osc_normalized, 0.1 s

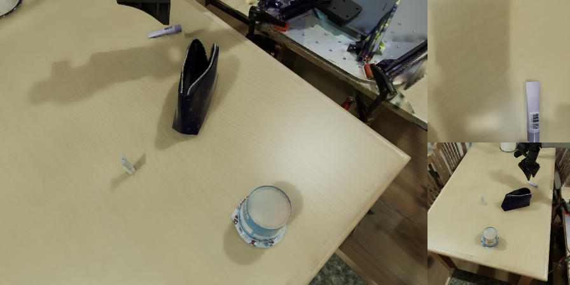R 390 -151 107, 12 -12 -99, -55 -83 4, 42. Camera 656 320 542, -28 -34 -90, -75 66 -2

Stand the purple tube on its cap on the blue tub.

[-0.033, -0.035, -0.024, 0.019, 0.039, 0.004, -0.12]
